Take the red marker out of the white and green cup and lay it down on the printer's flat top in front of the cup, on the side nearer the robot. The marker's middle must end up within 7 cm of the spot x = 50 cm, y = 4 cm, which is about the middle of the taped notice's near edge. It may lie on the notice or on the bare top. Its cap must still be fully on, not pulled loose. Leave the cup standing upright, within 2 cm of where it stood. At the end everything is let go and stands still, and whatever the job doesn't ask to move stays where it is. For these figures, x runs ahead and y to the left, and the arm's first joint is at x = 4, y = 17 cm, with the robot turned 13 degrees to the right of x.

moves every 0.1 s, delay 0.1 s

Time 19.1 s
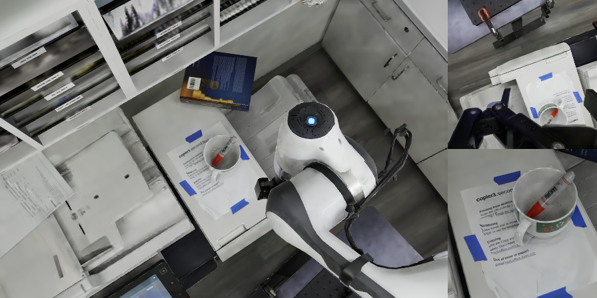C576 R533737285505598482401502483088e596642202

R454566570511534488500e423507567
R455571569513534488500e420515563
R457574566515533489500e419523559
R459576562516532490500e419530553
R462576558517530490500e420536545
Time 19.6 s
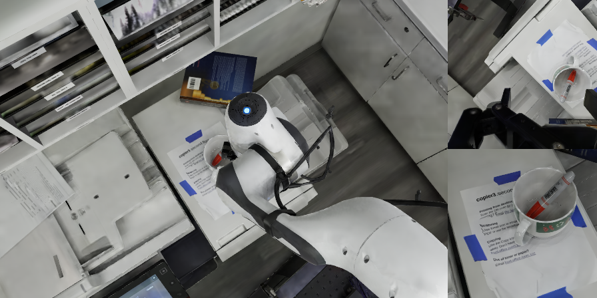C576 R516762307511599493404513526088e572644223

R466573555518528491500e422541537
R469570551519525493500e427544530
R473566547519522494500e433546524
R477560542518519495500e441546518
R479553537517516497500e448544514
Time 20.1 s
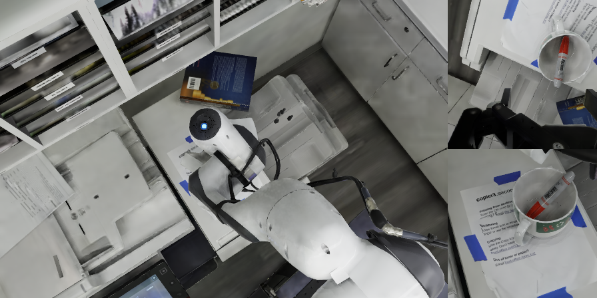C576 R505790322519598508419511558088e547657235

R482545533516514498500e456540510
R485536528514511498500e465535507
R489526523511508499500e473528504
R492516518508506499500e482520502
R495506514506504500500e489512501
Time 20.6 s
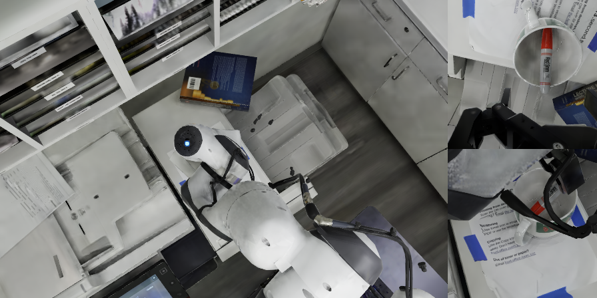C576 R499807329523595520429503570088e533670239

R497500511504502500500
R498497509503501500500
R499496507
R499497507
R499497506
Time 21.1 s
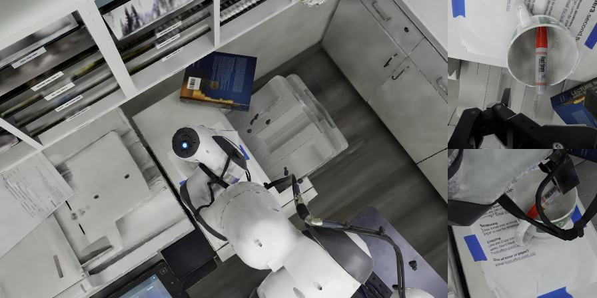C576 R498808331523595522430501571088e531672239

R499498505
R500499503
hold
hold
hold
